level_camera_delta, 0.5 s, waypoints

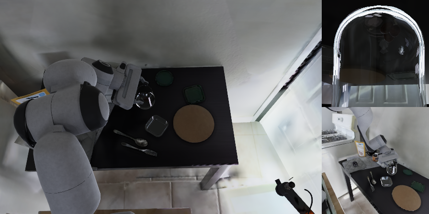R -80 1021 569, 86 49 -17, 18 2 98, 78. Camera 1126, 0 90 44, 100 0 0

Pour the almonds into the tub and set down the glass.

R499499498500500501500
